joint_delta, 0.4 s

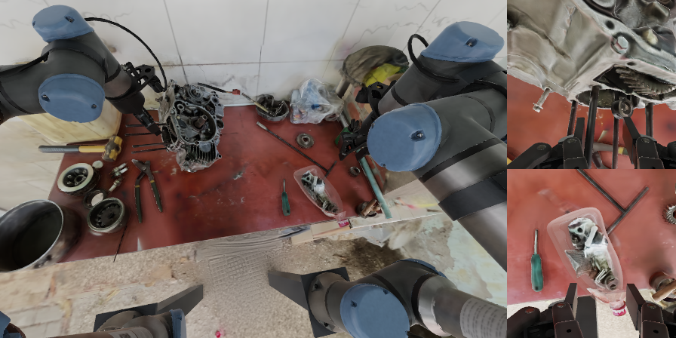R joints -81 -72 -115 -83 90 16, 371 -378 260, -1 0 -100, -13 -99 0, 46. L joints -84 -101 -99 -66 83 62, 579 197 198, 7 -12 -99, -84 -54 0, 36. Camera 146 -24 697, 44 -14 -89, -15 -99 8

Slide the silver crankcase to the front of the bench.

R500500500500500500501 L496521475510504454500
